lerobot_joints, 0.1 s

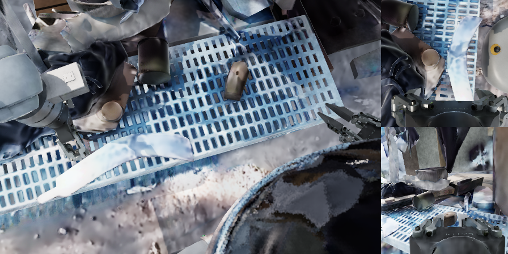R joints -114 22 22 101 54 44 -13, 318 -306 809, 83 52 -20, 51 -85 -11, 26. L joints 125 45 -67 -109 -57 35 26, 415 188 819, 7 -13 -99, -99 -9 -6, 103. Camera 79 56 1657, 32 -9 -94, -28 -96 0
{"right_j1.pos": -113.9, "right_j2.pos": 22.5, "right_j3.pos": 22.5, "right_j4.pos": 100.5, "right_j5.pos": 54.1, "right_j6.pos": 44.1, "right_j7.pos": -12.9, "right_grip.pos": 25, "left_j1.pos": 125.3, "left_j2.pos": 44.9, "left_j3.pos": -67.3, "left_j4.pos": -108.7, "left_j5.pos": -57.2, "left_j6.pos": 35.5, "left_j7.pos": 26.5, "left_grip.pos": 100}

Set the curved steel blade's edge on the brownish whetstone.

{"right_j1.pos": -113.9, "right_j2.pos": 22.5, "right_j3.pos": 22.5, "right_j4.pos": 100.5, "right_j5.pos": 54.1, "right_j6.pos": 44.1, "right_j7.pos": -12.9, "right_grip.pos": 25, "left_j1.pos": 127.3, "left_j2.pos": 55.4, "left_j3.pos": -67.4, "left_j4.pos": -106.2, "left_j5.pos": -60.2, "left_j6.pos": 36.2, "left_j7.pos": 25.1, "left_grip.pos": 100}
